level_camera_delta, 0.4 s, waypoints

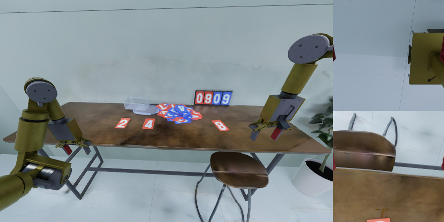R 416 363 361, 0 100 0, -100 0 -4, 83. L -441 470 379, 0 100 0, 100 0 1, 83. Base. Head 0 30. Camera 575, 0 51 86, 100 1 0

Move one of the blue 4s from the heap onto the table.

R500500500 L500500500500500500500 B519505505
